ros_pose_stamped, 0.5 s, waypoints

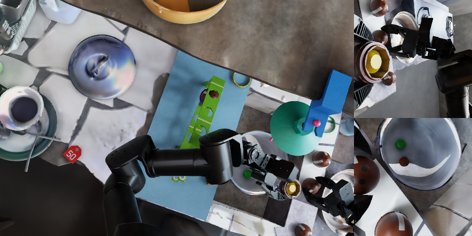R 346 -328 225, 28 41 -87, 82 -58 0, 59. L 297 -164 395, -19 -85 -49, -98 21 1, 60. Camera 217 299 1380, 16 -7 -98, 33 -94 12
right_pose: {position: {x: 0.3463, y: -0.3278, z: 0.2249}, orientation: {x: -0.858, y: -0.445, z: -0.228, w: 0.120}}
right_gripper: {position: 0.0593}
left_pose: {position: {x: 0.2966, y: -0.1641, z: 0.3954}, orientation: {x: 0.546, y: -0.668, z: 0.314, w: 0.396}}
left_gripper: {position: 0.0596}

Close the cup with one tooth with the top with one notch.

right_pose: {position: {x: 0.3608, y: -0.2629, z: 0.3550}, orientation: {x: -0.779, y: -0.539, z: -0.269, w: 0.176}}
right_gripper: {position: 0.0183}
left_pose: {position: {x: 0.2968, y: -0.1640, z: 0.3955}, orientation: {x: 0.547, y: -0.668, z: 0.314, w: 0.396}}
left_gripper: {position: 0.0185}
